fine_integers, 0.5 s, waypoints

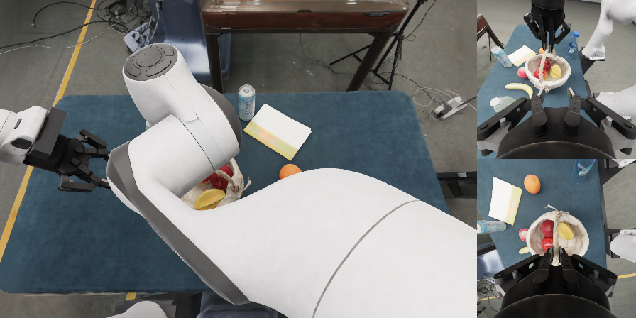R 378 89 283, 2 -1 -100, -97 23 -2, 12. L 346 272 305, -5 -67 -74, -99 -3 10, 50. Camera 131 -24 854, 41 2 -91, 1 -100 -2
37846,8879,28341,-19423,24547,-290,1188,34637,27155,30539,18287,-17035,5975,4967

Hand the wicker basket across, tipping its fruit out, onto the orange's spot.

41376,8904,30566,-13931,28192,-3,0,34622,27175,30522,18286,-17030,5982,5000
